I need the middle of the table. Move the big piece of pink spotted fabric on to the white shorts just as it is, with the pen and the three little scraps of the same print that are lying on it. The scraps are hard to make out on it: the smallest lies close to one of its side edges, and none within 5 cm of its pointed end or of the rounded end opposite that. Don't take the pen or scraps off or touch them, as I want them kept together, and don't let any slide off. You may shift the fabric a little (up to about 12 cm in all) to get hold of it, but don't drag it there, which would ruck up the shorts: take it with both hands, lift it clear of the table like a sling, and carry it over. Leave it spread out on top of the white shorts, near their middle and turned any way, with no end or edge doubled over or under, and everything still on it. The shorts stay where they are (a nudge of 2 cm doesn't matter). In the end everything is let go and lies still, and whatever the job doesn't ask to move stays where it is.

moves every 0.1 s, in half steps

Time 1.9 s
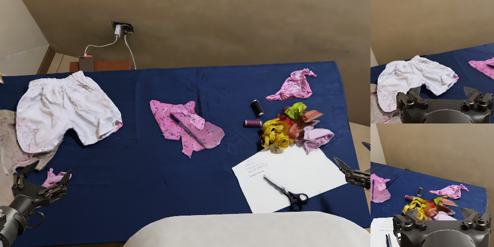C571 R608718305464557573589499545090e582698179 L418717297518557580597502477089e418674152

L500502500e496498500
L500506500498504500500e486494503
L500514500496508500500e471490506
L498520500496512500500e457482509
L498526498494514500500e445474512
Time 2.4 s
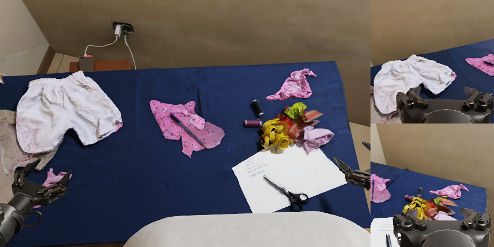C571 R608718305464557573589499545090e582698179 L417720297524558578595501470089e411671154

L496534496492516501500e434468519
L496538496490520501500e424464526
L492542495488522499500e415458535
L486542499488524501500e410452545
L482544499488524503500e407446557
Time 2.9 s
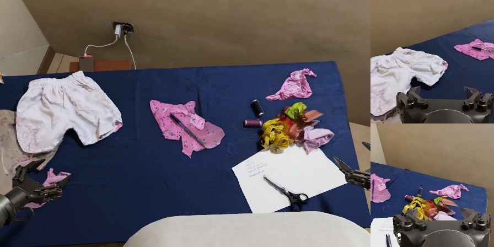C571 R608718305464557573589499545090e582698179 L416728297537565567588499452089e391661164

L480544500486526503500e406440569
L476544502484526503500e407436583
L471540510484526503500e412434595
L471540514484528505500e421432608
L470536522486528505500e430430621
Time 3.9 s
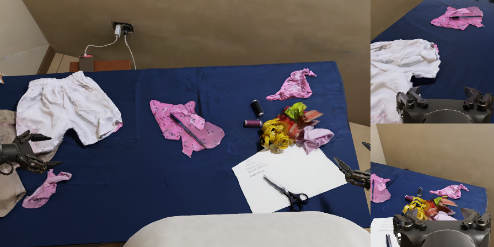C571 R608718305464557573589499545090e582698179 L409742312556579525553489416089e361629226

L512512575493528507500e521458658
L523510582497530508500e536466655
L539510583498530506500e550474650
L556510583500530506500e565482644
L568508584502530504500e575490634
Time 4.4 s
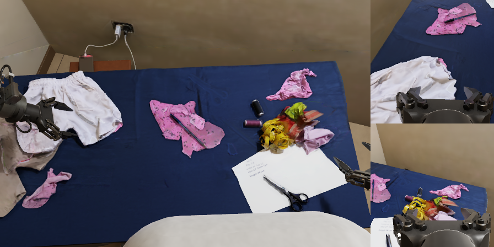C571 R608718305464557573589499545090e582698179 L421743333557581509528490405089e372621264

L580508579502530502500e584498623
L590508573504530502500e589504612
L601506566504530502500e592506598
L608504559504528500500e595510586
L608504551504526498500e592512574
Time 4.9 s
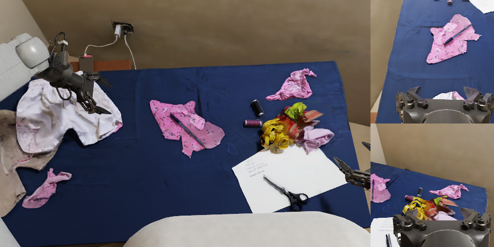C571 R608718305464557573589499545090e582698179 L448744350558581496502494400089e395622291

L603504538504524498500e588514559
L600502530504522496500e580514549
L592502523504520496500e573512538
L579502516504518498500e562512529
L563500511504514498500e549510520
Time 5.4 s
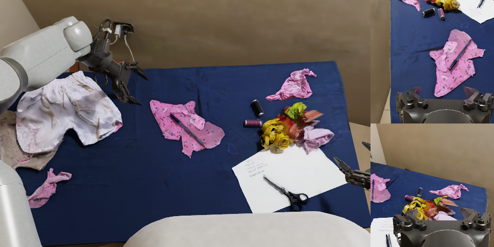C571 R608718305464557573589499545090e582698179 L472744356559580488483498401089e414625302

L548500508502508496500e535508513
L526500504e521506508
L506504500e508504503
hold
hold
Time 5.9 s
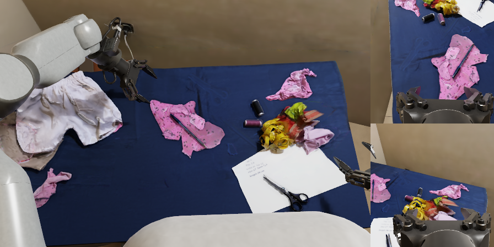C571 R608718305464557573589499545090e582698179 L476744358560579487481499402089e418626303

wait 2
R502500500e504498498
R510500497496498494500e516492497
R521502494493496487500e535482495
R531500492489492483500e553470494
R541500491486490477500e569458493
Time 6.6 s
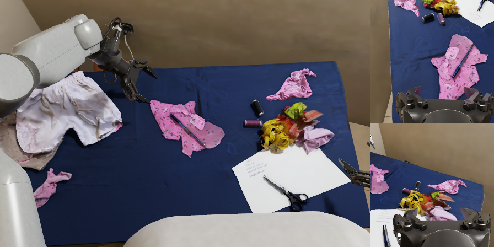C571 R613718304467564569587493549090e589693178 L477744357560579487481499402089e418626303

R549498494484486471500e583446497
R552494496481484466500e592434499
R554490500479482462500e600422508
R554484506479478458500e605410518
R551482514477474456500e608400531
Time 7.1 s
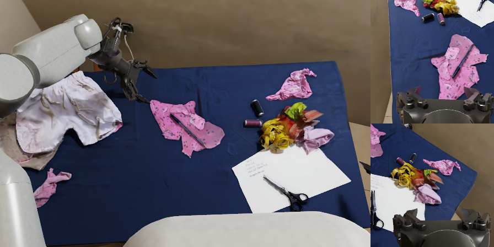C571 R626716303481583552574477563090e612676181 L477744357560579487481499402089e418626303

R544478524475470456500e608390549
R533478537476466454500e603384566
R518480548476462454500e594382584
R501482558478460454500e582384603
R485488567477456456500e569388620
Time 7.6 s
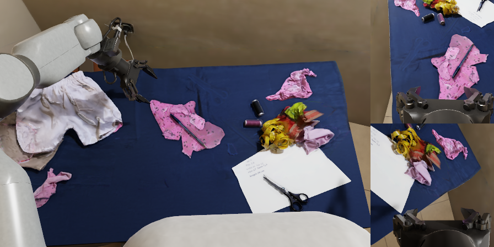C571 R632710314504595532540469586090e634649200 L477744357560579487481499402089e418626303

R462498575477452458500e553396639
R441510580479450460500e536408653
R418522578481448464500e515424662
R396534574482446468500e499440668
R374550566482446472500e480460673
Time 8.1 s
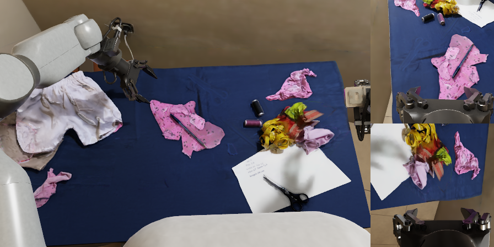C571 R615714334524595523491479597090e639630236 L477744357560579487481499402089e418626303

R359560555482446474500e462476672
R346570542484444479500e449494664
R333576525485446485500e436510651
R329578510487448491500e427522637
R328578494489450493500e420532624
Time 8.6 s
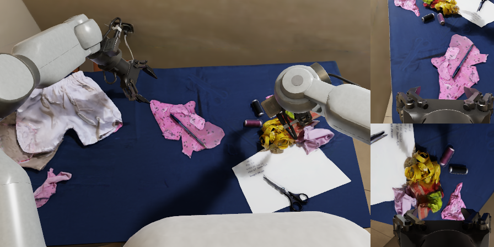C571 R581729342528593523451493587090e628629271 L477744357560579487481499402089e418626303

R333576481488454495500e417540608
R338572467488458499500e416546594
R351562460490462501500e420546576
R365554455492468503500e427544560
R383544456494472504500e434540547
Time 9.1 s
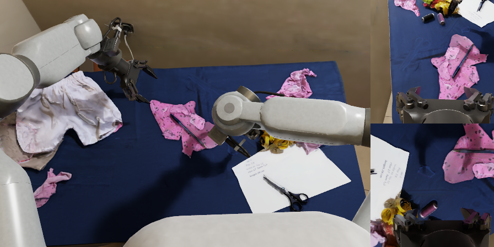C571 R541746334520595524423501563090e608640292 L477744357560579487481499402089e418626303

R407534462496478504500e445534536
R432524470496484502500e460524525
R459514481498492502500e475516514
R481506492e490508505
R494502498
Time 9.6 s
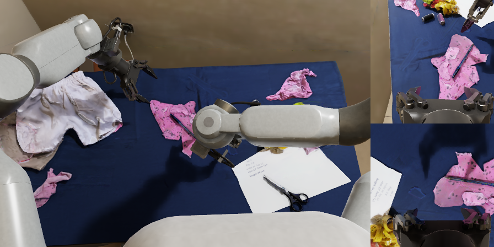C571 R529750329517596524417501556090e601644297 L477744357560579487481499402089e418626303

hold
hold
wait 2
R496506500500500500460 L500512500500502500460
R494512498500500500460 L500524500500502500460
R494520498500500500460 L502538498500500500460
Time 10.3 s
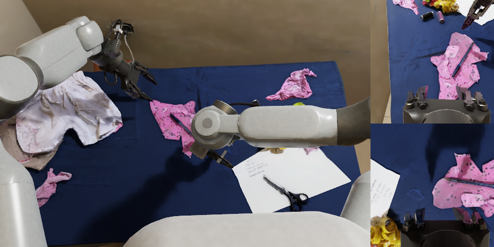C571 R528751329517596524417500556060e600645297 L477746357560579486480498402059e419628304

R494524496498500500463 L502544500500500500464
R496526494498500498475e483498511 L502550500500500500476
R494528494500500498487e481496513 L502550502502500500487
R498524498 L500548502
R500524498 L500546502
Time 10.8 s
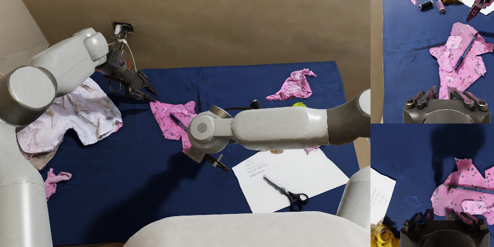C571 R527758328517596524417500556024e597647299 L477759357560579487480499402023e423638304

R502522498 L498540502
R502520498 L500534502
R502512500 L500518504500500500476
R502506498 L502506502500500500476
L500490504502500500486
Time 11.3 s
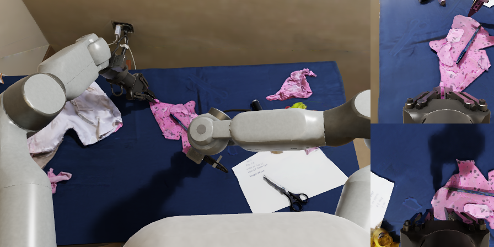C571 R527760328517596524417501556024e596648299 L477765357559579487479499402009e425643304

L500480502502500502491
L498468504507500511491
L500464502513500517491
L505462492515500519491
L503470486513502519491e484430497
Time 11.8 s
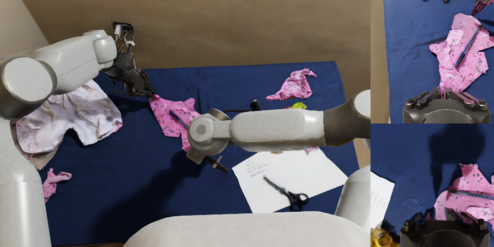C571 R527761328517596524417501556024e596648299 L477758358548587495480505402009e423628305

L503478484509502515491e484456495
L509480491505500508491
L507482493506500506491
L502484498506500506491
L498488494504500506491
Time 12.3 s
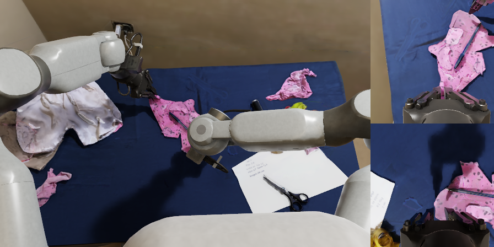C571 R527761328517596524417501556024e596648299 L478754356541591500479509403009e422620304

L500490498504500504491e488492495
L500492496504502504491e484496495
L504490496504500502491
L504490496502500502491
L502490500
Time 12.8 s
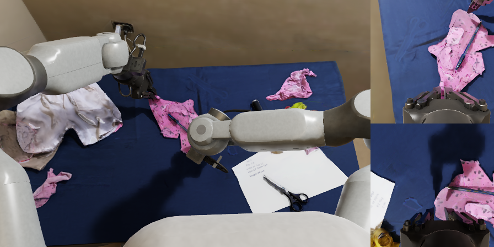C571 R527761328517596524417501556024e596648299 L478753355538593502479510403009e420618303

L500496502
hold
hold
hold
R500506502
R500512504
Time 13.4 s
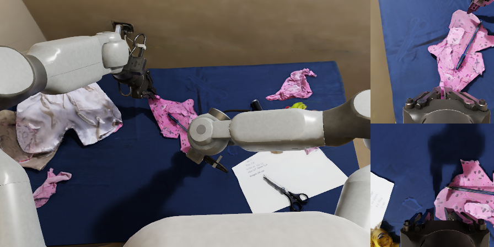C571 R527761328517596524417501556024e596649299 L478752356537593502479510403009e420618303

R500512502
R500506500
R500506500
R500508500498502500500
R500510498
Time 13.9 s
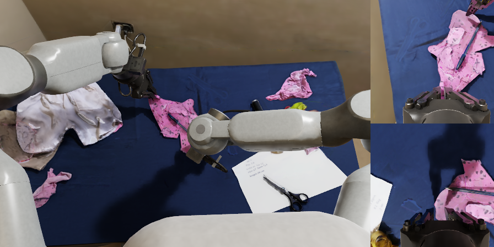C571 R527764329518596523418501557024e595650299 L478752356537593502478510403009e420618303

R498510500
R496506500500500502476
R498502500500498502476
R500500500500500500486
R500498500500500500491
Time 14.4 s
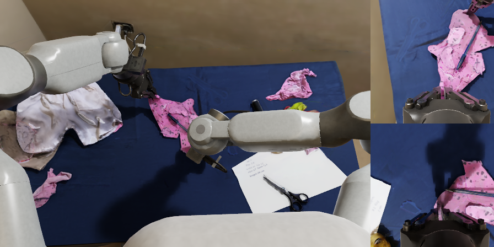C571 R527765329517596523418501557009e595650299 L478752356537593502478511403009e420618303

R498498500500500500491
R500498500500500500491
R500492500
R498486500500498500491
R498478504
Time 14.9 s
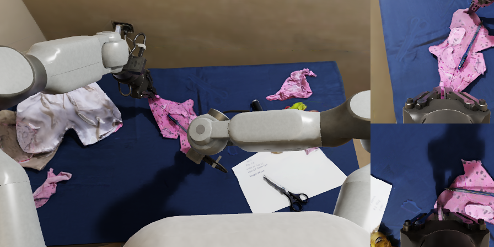C571 R527763328517596523417501556009e595650299 L478752356537593502478511403009e420618303

R498474504498498502491 L500500500498500502492
R496470506496500506491 L500498500496500504492
R495468508494502506491 L500500502494500506492e500514502
R497466508494502504491 L500498502494500506492e496516502
R495464508496500504491 L502492502494498504492
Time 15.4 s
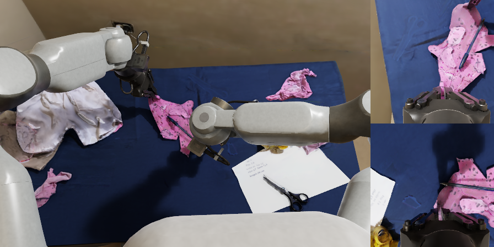C571 R526757329514597519417502556009e597646298 L478752355535594498478506403009e421620304

R497464508 L500480502
R500464504 L502470502
R500468502e502462506 L502466502
R500470502e500460506 L500470502
R502474504 L500478500e484496495
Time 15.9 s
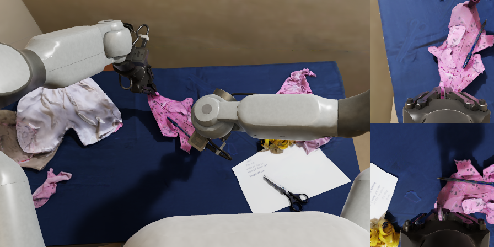C571 R526749330513598518417501556009e599640299 L477746356534594497478505403009e420616303

R500480502 L500480500e482500495
R502490498 L502490498
R502496500 L500496498
hold
hold
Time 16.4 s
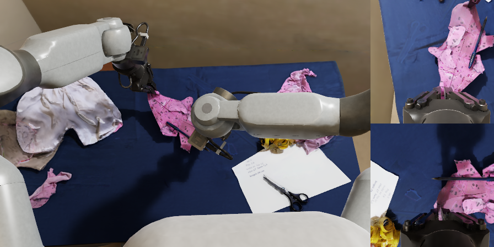C571 R526747330513597518417501555009e599638299 L478744356534594497478505402009e418616302

hold
hold
hold
hold
hold
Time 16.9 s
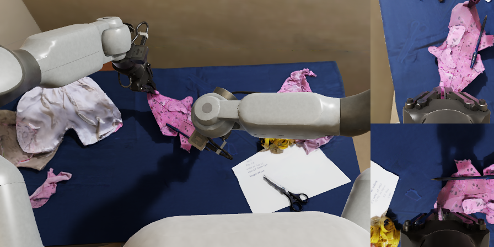C571 R526747330513597518417501556009e599638299 L478744356534594497478504402009e418616302

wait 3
R496498502500500502492 L498500500
R494498502498500504492 L494500500498500502492
R486494505498498506492 L484498499496498504492
R481494509499496508492 L476498500498496504492
R475492512501496510492e500482502 L464496499498494502492
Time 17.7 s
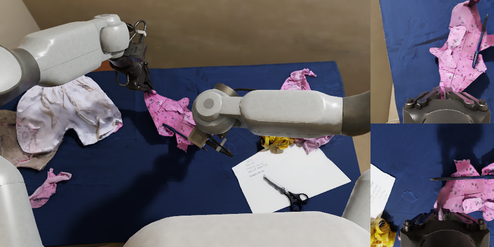C571 R522746330508598517416498554009e600638299 L474743356532595496480502402009e417615302

R471490512499496510492e498480504 L456494498498492502492
R467486517501492510492 L450492496498492502492
R458486519503492512492 L448490494498492502492
R452486520505492512492 L440488495500490500491
R448486520507492513492 L436488495504490500492e448488472
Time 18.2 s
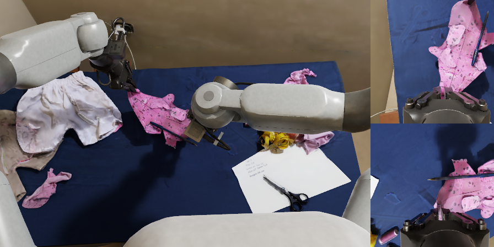C571 R512742334497598519413488548009e599636299 L461740356531595498487502401009e409612298

R442488519507490513492 L430490494504490500492
R438490519507488513492 L432490493504490498492
R434492523507488515492 L426490496506488498491
R432494523507488517492 L422492494504488498492
R432496525507488517492 L422496492504488498492
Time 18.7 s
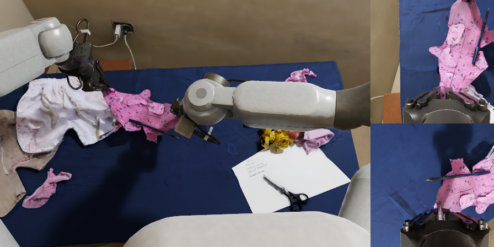C571 R497739339483596524411475539009e596638301 L444737355532595504497506400009e397610290

R430500522507488517492 L420498494506488500492
R428502524507488517492 L418500491504488500492
R426504524505488516492 L420500492504486498492
R426504526505488516492 L418502493506486500492
R424504526505488516492 L418504493506486500492
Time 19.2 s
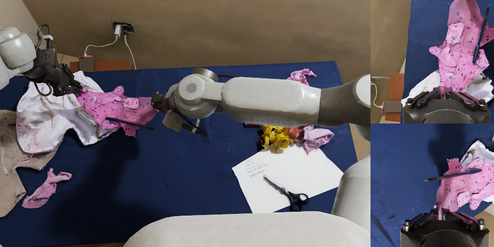C571 R477739346464590526413458526009e590643303 L422737354530594514510511401009e385609279

R424506524503488518492 L422502494506488500492
R426506524503488518492 L420502494506488500492
R430506526503490516492 L422502496506486500492
R428506524503490516492 L422502494504486500492
R428504524503488516492 L426502494504488500492
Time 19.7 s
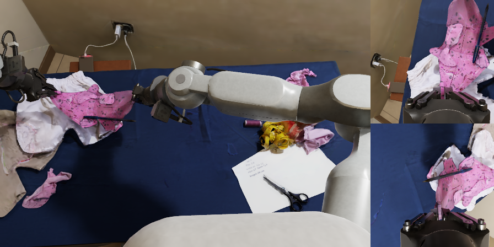C571 R459739353448582524419444515009e583648305 L402737353528594521521516403009e378610271

R432506523501488516492 L430502496504488502491
R436506523501490514492 L434502495504490502492
R440506521501492514492 L438502495506490500492
R442504519499492512492 L440502495506490500491
R448506518499492510492 L446502496504490502492
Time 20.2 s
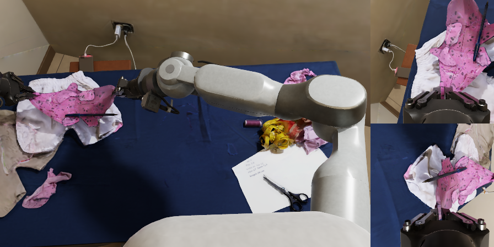C571 R444739358436575518425434508009e574653307 L387737352525593528529520406009e373612265

R451504516501494510492 L454500498502492502491e495500492
R457506513501494510492 L458502497502494500492
R465508509499496508492 L466504497502494500492
R471510510500498506492 L470508496502494500492
R477514506 L482514497
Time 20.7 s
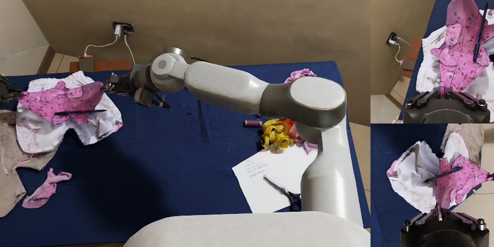C571 R435740361430570516430429505009e567656307 L379737352523592531533522408009e372612263

R486518503500498502492 L486522495
R492524499e489524493 L494526496
R498530500e493526491 L498526498
R498532496 L502526498
R498530498 L500528498500498498492
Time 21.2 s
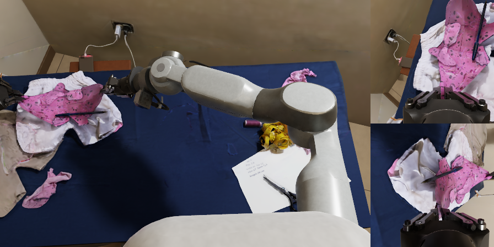C571 R434745362429569516431428505009e564660306 L377742352522592531534522409009e373615264

R500532498502500500492 L500526498502498494491
R502534496 L498524498505498490492
R502538496504498500492 L494522498507498487492
R502538498506498500492 L492522497507498483492
R502538494506500498492 L490522497505496484491
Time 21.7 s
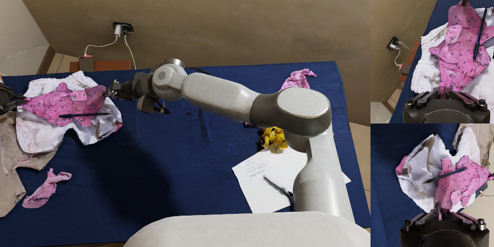C571 R434752362429568518431428501009e563664304 L377748352532587536538523410009e372621264

R500532494 L490522495505496486491
R498524494502500500492 L494516498503498488491
R500518496e499520490 L494512496501498492491
R500514496e501518492 L496506500
R500506498 L500504498
